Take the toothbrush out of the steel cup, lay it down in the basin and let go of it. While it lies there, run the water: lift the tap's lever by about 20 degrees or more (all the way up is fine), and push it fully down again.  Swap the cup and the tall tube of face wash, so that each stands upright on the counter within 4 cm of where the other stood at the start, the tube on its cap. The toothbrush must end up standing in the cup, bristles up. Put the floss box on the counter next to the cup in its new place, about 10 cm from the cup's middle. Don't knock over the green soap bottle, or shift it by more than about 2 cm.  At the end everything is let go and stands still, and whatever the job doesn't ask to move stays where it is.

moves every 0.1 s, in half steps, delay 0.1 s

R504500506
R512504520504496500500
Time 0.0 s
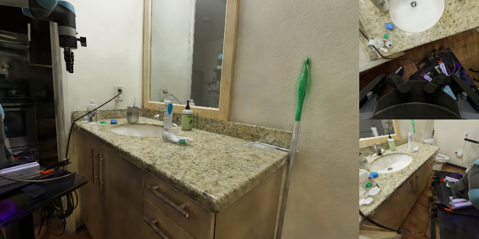C509 R367484469502600501545500411085

R526508542510492500500
R544514572516488498500
R562518602522482498500
R580526630528478496500
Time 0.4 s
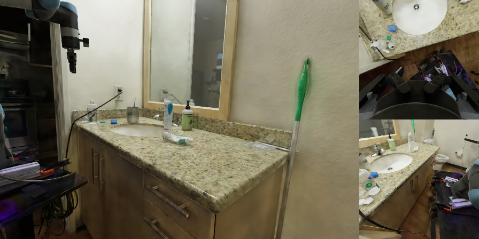C509 R370485474502600504547503412085

R595530656534472494500
R607536676540468492500
R617542692544462490500
R623548702548458486500
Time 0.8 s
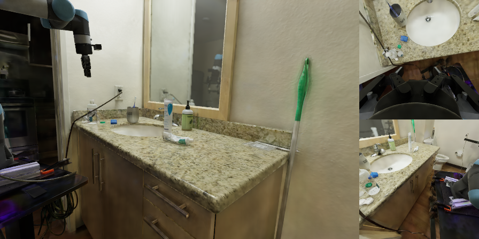C509 R380488491503598518556513419085

R627554708550454482500
R627558710554452478500
R623562706554450476500
R617566698554450472500
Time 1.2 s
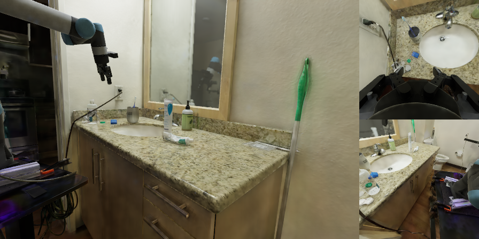C509 R395494516504592539571524434085

R609570686554448470500
R599572672552448466500
R587574656552450464500
R574574640548452462500
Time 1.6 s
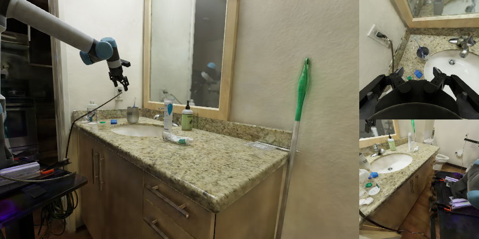C509 R409502539504580559586527457085

R562574620546454462500
R548572602542458464500
R538568584538462466500
R528562568534466468500
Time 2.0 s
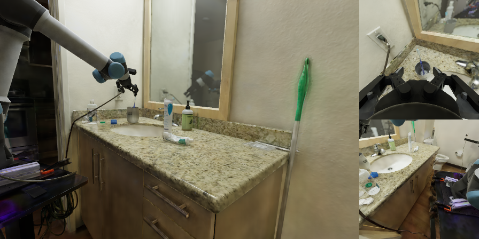C509 R417510555503567575596519480085

R520554554528470472500
R512544540522476478500
R508534526516484484500
R504524516510490490500
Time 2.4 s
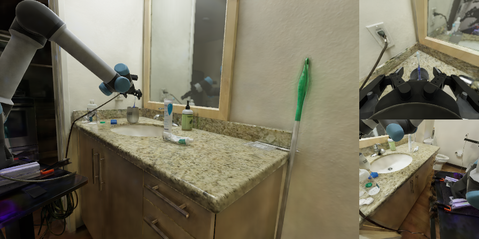C509 R420516562500556583599509494085

R504516508506494494500
R502510504
R502508502
R502506500
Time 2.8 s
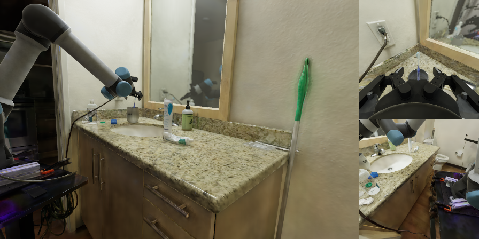C509 R420518564499554584600505498085

R502506500
R502504498
hold
hold
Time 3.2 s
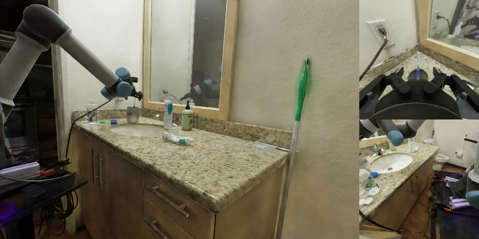C509 R420518564499553585600505498085

hold
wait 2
R498508510500500500484
R496514520500500500484
R496514522500500500484
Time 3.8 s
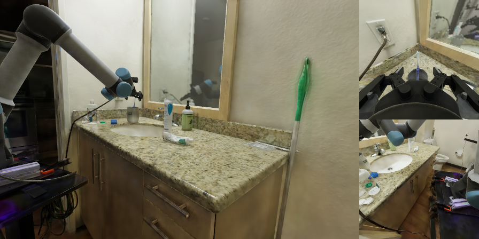C509 R420519564499553585600505498085

R496518530
R498520534500500500475
R498516530500500500484
R498516532500500500472
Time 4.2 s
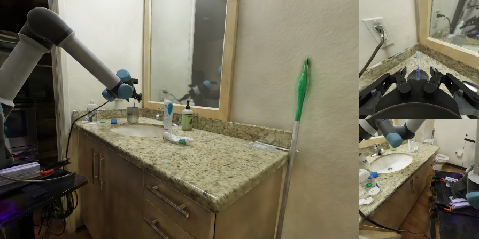C509 R420521567499553584600505498069

R498516532500500498472
R498516530500500498472
R498514528500500498480
R498512524500500500460
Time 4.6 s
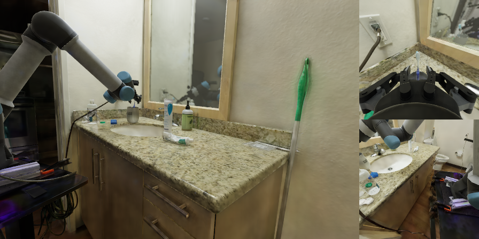C509 R420523570499554584600505498044

R498508520500500500460
R498504514500500500463
R498502510500500500466
R498500506500500500474
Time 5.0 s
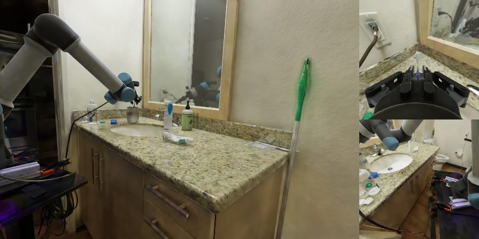C509 R420525572499554584600505498020

R498500504500500500487
R498500504500500500493
R498500502500500500493
R500500502500500500493
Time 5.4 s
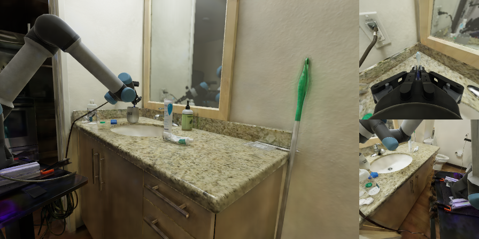C509 R420525573499554584600505498008

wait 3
R500494498
R500488498
R502448494
R506408488
R508370484
R510346480
R506338470
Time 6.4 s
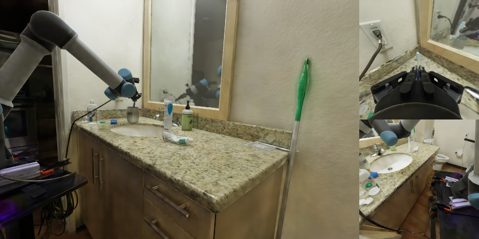C509 R420517572498554584600506498008

R500336462
R482348440
R466360422
R450372404
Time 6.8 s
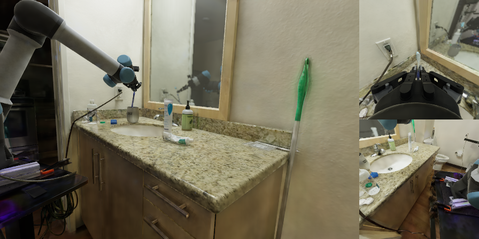C509 R420498568498554584600506498008

R440382392
R434390386
R432394382
R446420408
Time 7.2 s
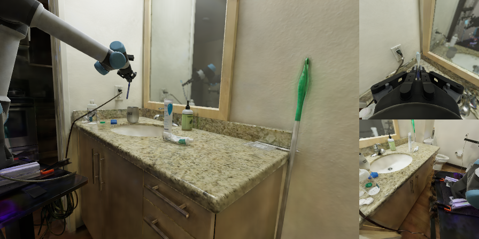C509 R414484557499554584600505498008

R462446436
R478470462
R488486480
R494494488
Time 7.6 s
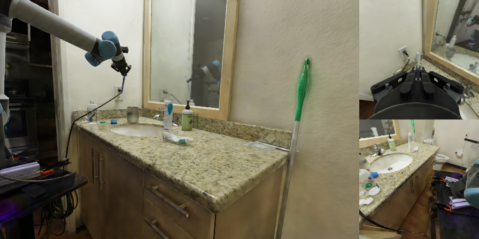C509 R409476548499554584600505498008

R496496492
R498498494
hold
hold
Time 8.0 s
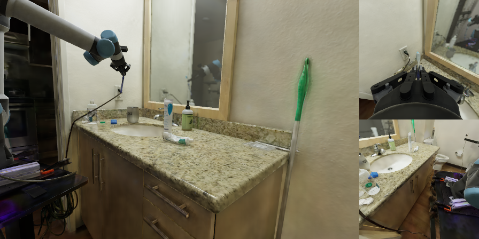C509 R408475547499554584600505498008

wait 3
R508512504498500498493
R526542508490502492493
R554592510476502484493
R584650512460500474493
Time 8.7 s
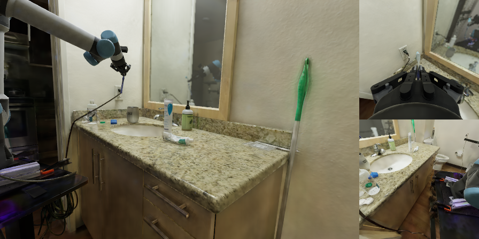C509 R409477547499555584600504498008

R612708508442496466493
R630762496426488458493
R604716494438488466493
R606746478426480464493
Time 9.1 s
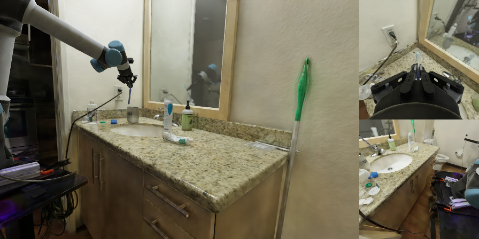C509 R421499548507571571600491499008

R604770460416470464493
R580718464430474472493
R582746444418464470493
R578758426408456472493
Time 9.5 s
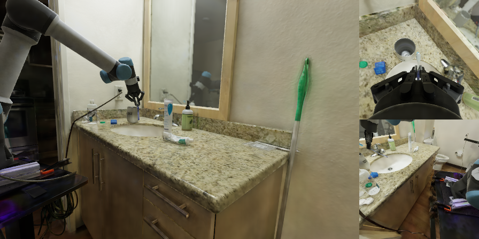C509 R433529544513588547597479513008

R560706438426462478493
R558716422416454480493
R550712412412448484493
R548712404408444486493
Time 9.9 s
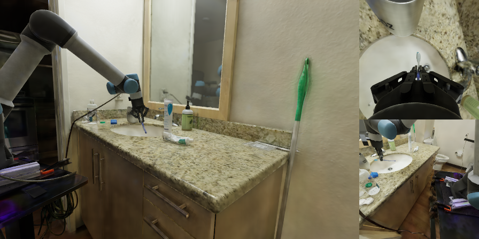C509 R442556536517597517590478536008

R540696404410442490493
R532664416422448494493
R522620436440460496493
R514576458460472498493
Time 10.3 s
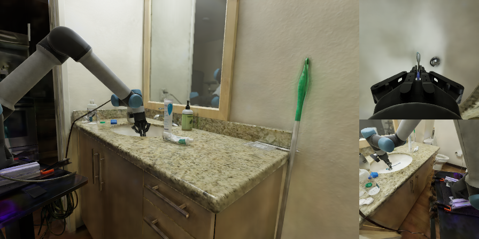C509 R447579524521597486578492561008

R508544478476484500493
R504524490488492500493
R502512498494496500493
R502506500
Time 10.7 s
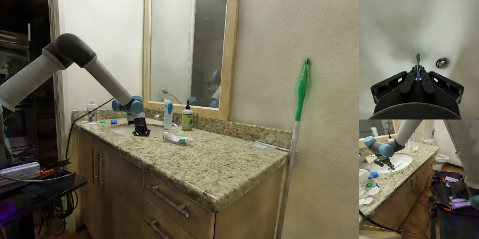C509 R448586520523594476573500569008

R500504502
hold
hold
hold
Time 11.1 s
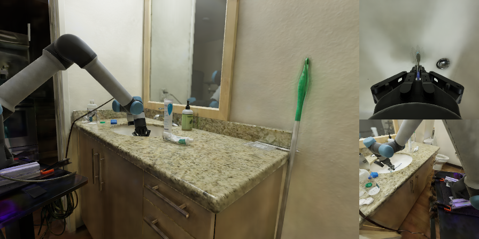C509 R448587520523594475572500569008

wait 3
R502506500
R502512500
R502518500
R502522500
R500520500
R500518500
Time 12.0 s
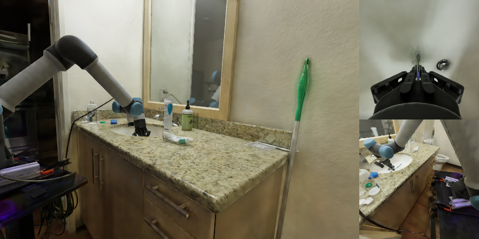C509 R448589520523594475572500569008

R500512500500500500521
R500508500500500500521
R500506498500500500521
R500504498500500500521
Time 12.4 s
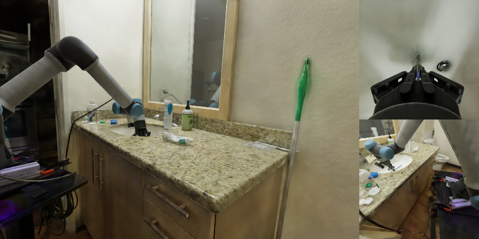C509 R448590520524594475572500569010

R500504498500500500517
hold
R500494498
R500486498
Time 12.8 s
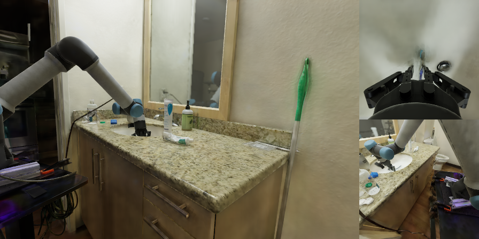C509 R448590520524594475572500569029

R498446498506498498500
R498406498512498496500
R498374498526496490505
R498354496536494486505
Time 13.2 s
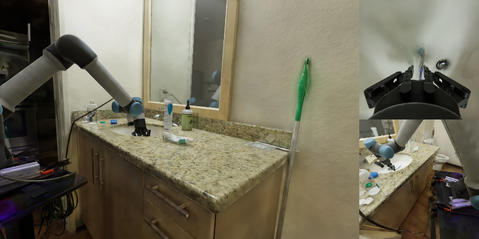C509 R448586520524594477572498570029

R498344496546492482509
R496340496550492480509
R502340500552492478510
R508342504554492478507
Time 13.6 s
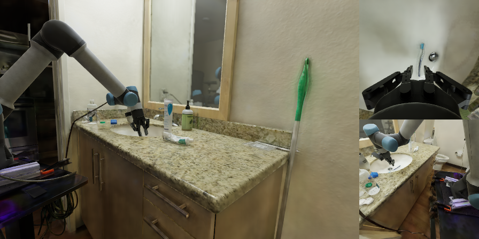C509 R448569520531595494569482570034

R520346512552492478508
R530350520550492480506
R544356532548492480500
R556360540546492482500
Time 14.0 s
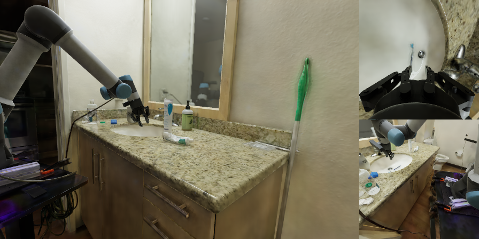C509 R450551521539591515565462566041

R572366552544492482500
R584370560544492482500
R596372570542492482500
R606374576542492482500
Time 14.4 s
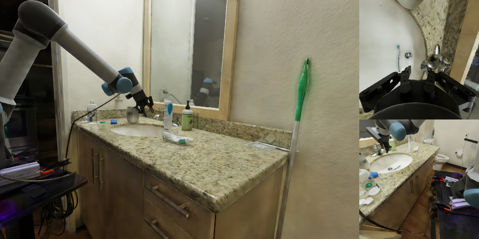C509 R457536527544584532559446560043

R584404560530494486500
R560434542520496490500
R534460522512498494500
R518478510506500498500
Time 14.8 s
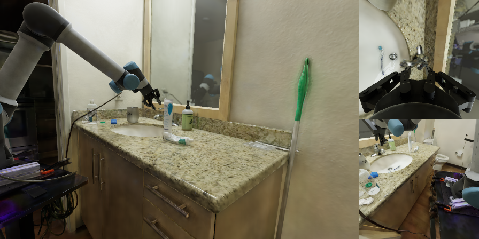C509 R467525535548576544554435553043

R510486504
R506492502
R504494502
hold
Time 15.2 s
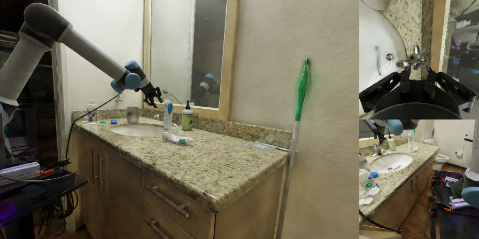C509 R469523536548575546554433552043

hold
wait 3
R504512502
R508522504
R512528506
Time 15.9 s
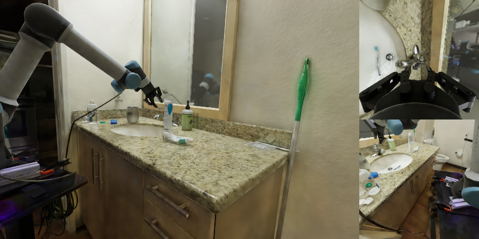C509 R469523536548575546554433551043

R514530510
R518530512
R518528514
R518526516
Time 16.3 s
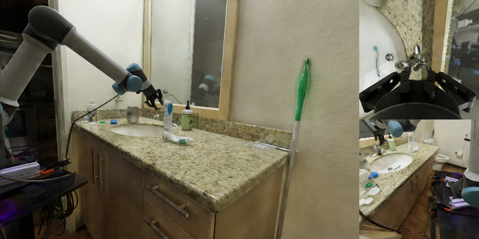C509 R471527537548575546554434552043

R520508518494498506500
R522490522488498512500
R526472526478498522500
R530460532472500528500
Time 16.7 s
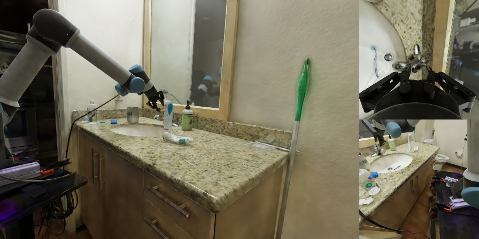C509 R473528539546577544556436553043

R534456536468500534500
R538454540466500536500
R528464532472500528500
R518474522480500518500
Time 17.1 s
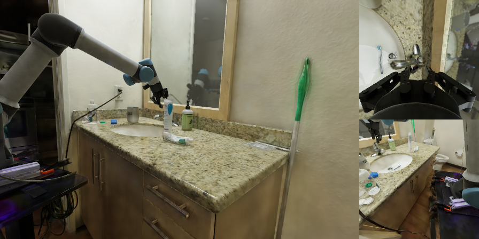C509 R478524543535587534563451560043

R508486514488500510500
R504492508494500504500
R500496506
R500498504
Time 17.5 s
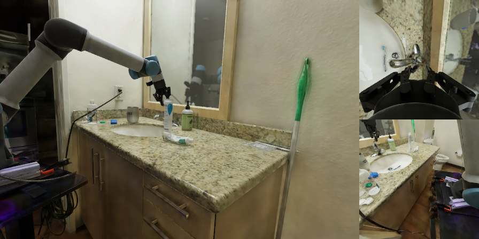C509 R479521545530591528566459563043

hold
hold
hold
hold
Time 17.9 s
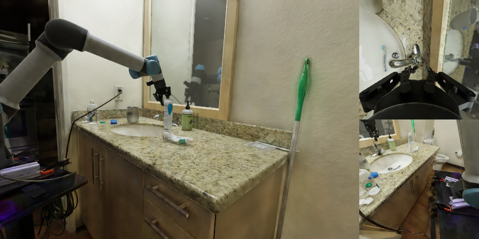C509 R480521545530591528566459563043

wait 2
R494510494
R488518490502500500500
R484524486
R484526486
R482522482
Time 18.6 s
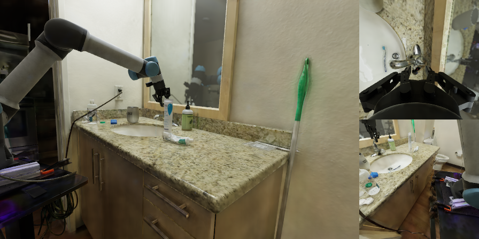C509 R478523545530591528566459563043

R484518482
R484514480
R484512480
R486510482
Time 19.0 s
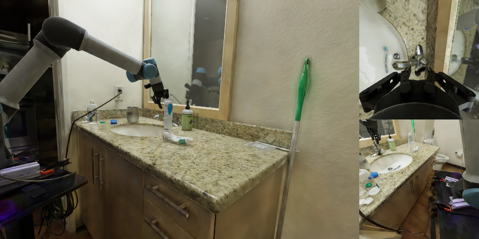C509 R476526543530591529566458563043

R486510482
R488510484
R488510484
R490508486
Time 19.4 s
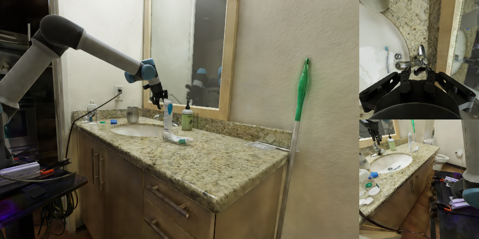C509 R475527542530591529566458563043

R490508486
R492506488
R494506488
R494506490
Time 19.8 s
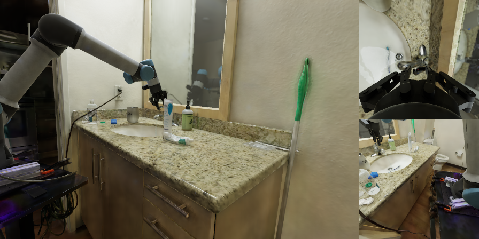C509 R473528541530591529566458563043

R494506490
R496504490
R496504490
R496504490
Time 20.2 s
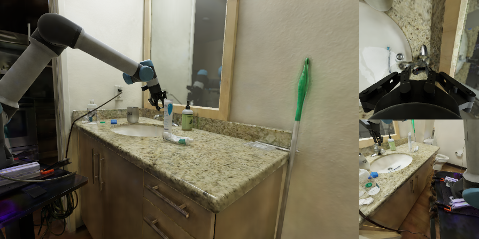C509 R473529540530591529566458563043

R496504490
R496504490
R498502492
R498502492
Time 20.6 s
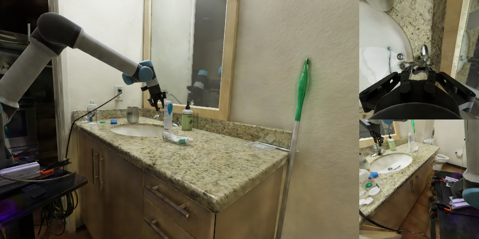C509 R472530539530591529566458563043

R498502492
R496504492
R496506490
R498506492
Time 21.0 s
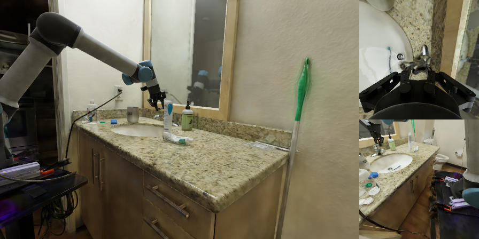C509 R472530539530591529566458563043

R498506492
R498506492
R498506492
R500500500500500500500
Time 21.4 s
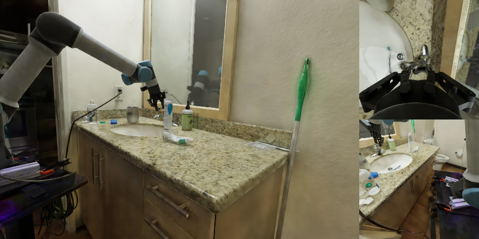C509 R472530539531591529565457563043

hold
R500498500
R500498500
R500498500
R502500500
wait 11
R504510504
R504512504
R504512504
R502510502
R500508502
R500508500
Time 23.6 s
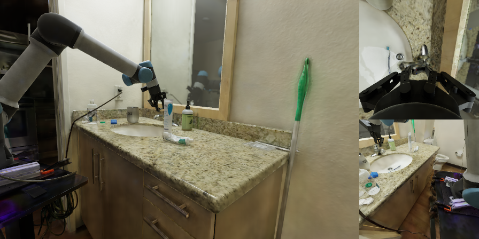C509 R473530540531590530565457562043

R498506500
R498506500
R500500500
hold
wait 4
